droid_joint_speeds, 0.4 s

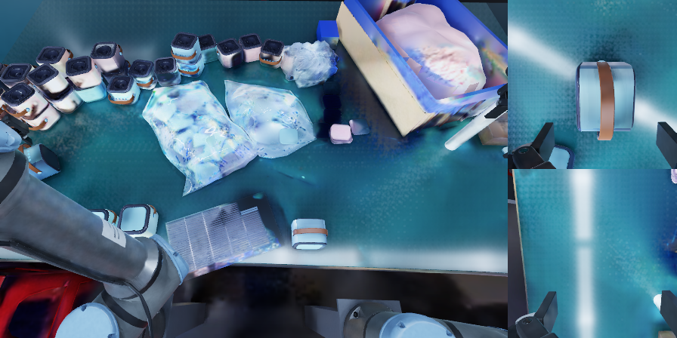R joints -97 -77 -101 -92 90 -98, 379 -479 333, 0 0 -100, 100 0 0, 88. L joints -35 -108 -98 -64 90 23, 437 700 137, -1 0 -100, 52 -86 0, 88. Camera 78 -3 766, 45 2 -89, 3 -100 -1

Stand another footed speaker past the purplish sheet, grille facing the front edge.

[0.00, 0.00, 0.00, 0.00, 0.00, 0.00, 0.00, -0.02, -0.12, -0.09, 0.21, 0.00, -0.02, 0.00]
